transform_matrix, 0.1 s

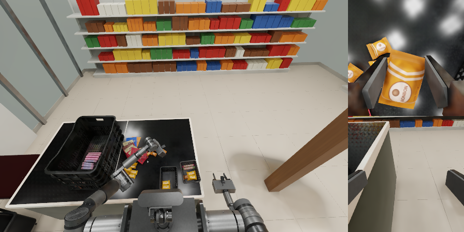R 374 -425 105, 93 -1 -37, -2 -100 -1, 80. L 595 42 131, 20 -33 -92, -86 -50 -1, 36. Camera -101 -47 1312, 70 -2 -71, -4 -100 -1
right matrix: 0.372 -0.017 0.928 0.374 -0.019 -1.000 -0.010 -0.425 0.928 -0.014 -0.372 0.105; gripper: 0.080
left matrix: 0.461 -0.865 0.198 0.595 -0.801 -0.502 -0.327 0.042 0.382 -0.008 -0.924 0.131; gripper: 0.036

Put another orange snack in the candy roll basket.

right matrix: 0.373 -0.015 0.928 0.374 -0.019 -1.000 -0.009 -0.425 0.928 -0.014 -0.373 0.106; gripper: 0.079
left matrix: 0.377 -0.912 0.160 0.555 -0.824 -0.409 -0.393 -0.008 0.424 0.016 -0.906 0.131; gripper: 0.033
